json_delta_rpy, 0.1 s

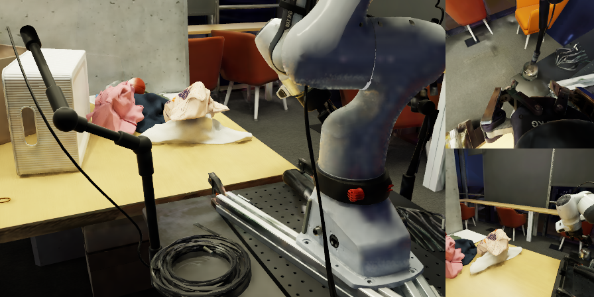R 300 -203 116, -32 -54 -78, -87 50 1, 88. Camera -582 444 515, 87 -31 -38, -34 -94 0

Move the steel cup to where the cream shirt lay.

{"arm": {"position": {"x": -1.6, "y": -1.9, "z": -1.3}, "rotation": {"roll": -0.1, "pitch": -0.1, "yaw": -0.1}}}
